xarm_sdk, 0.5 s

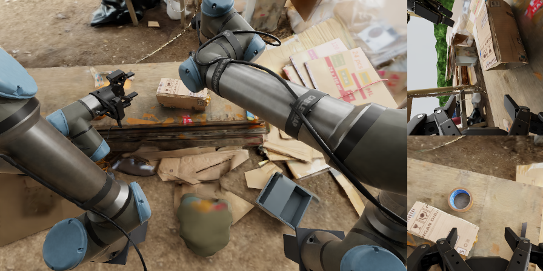R 641 61 444, 29 10 -95, 35 -94 0, 87. L 558 348 417, 81 -47 -36, -34 12 -93, 87. Camera 93 17 1014, 39 6 -92, 8 -100 -3
right.set_servo_cartesian([640.8, 61.4, 444.1, 179.9, -17.7, 20.4])
right.set_gripper_position(847)
left.set_servo_cartesian([557.9, 347.6, 416.5, -110.9, -3.4, -118.8])
left.set_gripper_position(843)

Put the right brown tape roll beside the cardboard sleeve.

finish()
